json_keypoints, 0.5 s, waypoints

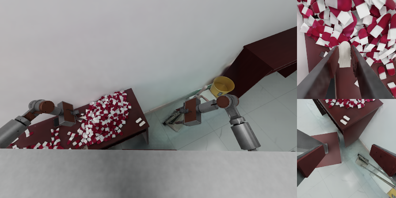R 389 -183 199, 9 56 -82, 99 -17 -1, 84. L 418 507 92, 16 -31 -94, -92 -40 -2, 21. Base. Camera 63 -1 974, 51 1 -86, 1 -100 -1
{"right": {"points": [378.3, -250.4, 297.3, 337.8, -174.0, 199.2, 440.4, -191.2, 198.5]}, "left": {"points": [398.5, 544.6, 204.4, 399.1, 499.0, 91.6, 436.5, 515.2, 92.6]}, "base": [0.0, 0.0, 0.000]}

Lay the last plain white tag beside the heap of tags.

{"right": {"points": [378.4, -250.5, 297.4, 337.9, -174.1, 199.3, 440.5, -191.2, 198.7]}, "left": {"points": [399.5, 405.3, 328.0, 409.0, 358.3, 216.3, 445.2, 371.4, 220.6]}}
